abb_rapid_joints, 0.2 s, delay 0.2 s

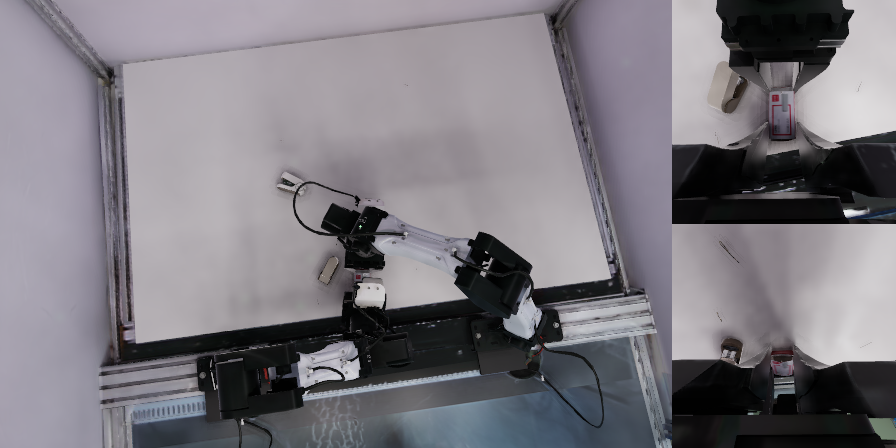R joints 54 120 84 -55 0 65, 192 12 15, -1 -1 -100, -19 -98 1, 32. L joints -89 99 41 -17 -55 -70, 122 25 20, 82 -14 -56, -18 -98 -1, 37. Camera 61 96 1163, 20 -3 -98, -14 -99 0
T_ROB_R: MoveAbsJ [54.0,120.4,83.9,-54.7,-0.2,65.0], vmax, fine, tool0;
T_ROB_R: g_MoveTo 31.8;
T_ROB_L: MoveAbsJ [-89.4,98.6,40.8,-16.8,-54.9,-69.8], vmax, fine, tool0;
T_ROB_L: g_MoveTo 37.4;

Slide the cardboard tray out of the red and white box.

T_ROB_R: MoveAbsJ [50.9,122.9,88.3,-56.4,0.1,61.8], vmax, fine, tool0;
T_ROB_R: g_MoveTo 27.0;
T_ROB_L: MoveAbsJ [-89.4,98.6,40.8,-16.9,-54.9,-69.8], vmax, fine, tool0;
T_ROB_L: g_MoveTo 32.7;
